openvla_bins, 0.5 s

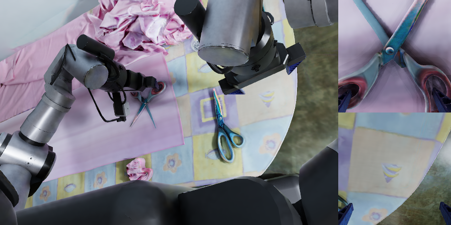R 218 -71 568, 45 15 88, 84 -40 -37, 102. L -83 -83 843, 44 15 88, -89 -2 45, 96. Camera 708, -45 -16 -88

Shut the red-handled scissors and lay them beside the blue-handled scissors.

128 128 128 128 128 128 254 128 126 129 128 128 128 140
